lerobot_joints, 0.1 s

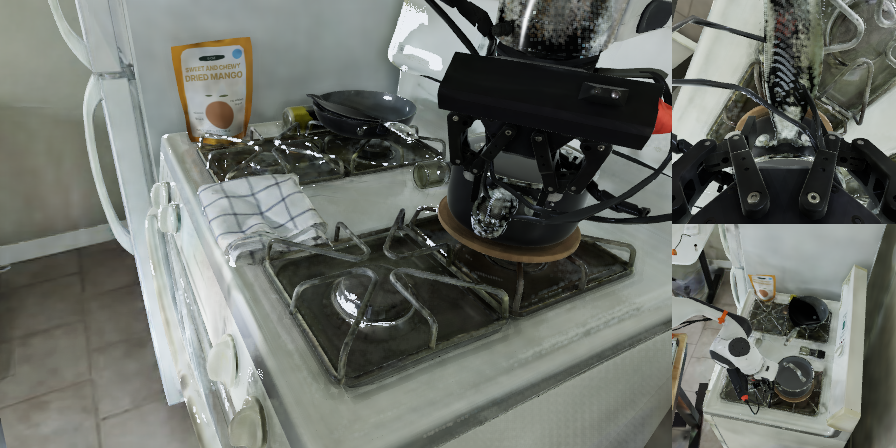R joints -10 11 -9 -109 15 130 -52, 625 -170 132, 22 11 -97, -41 91 1, 55. Camera 223 -380 349, 54 66 -52, 79 -62 4
{"j1.pos": -10.2, "j2.pos": 11.3, "j3.pos": -8.5, "j4.pos": -109.2, "j5.pos": 15.1, "j6.pos": 129.6, "j7.pos": -51.9, "grip.pos": 65}

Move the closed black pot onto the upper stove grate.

{"j1.pos": -9.7, "j2.pos": 12.9, "j3.pos": -8.0, "j4.pos": -111.3, "j5.pos": 15.9, "j6.pos": 134.7, "j7.pos": -52.2, "grip.pos": 66}
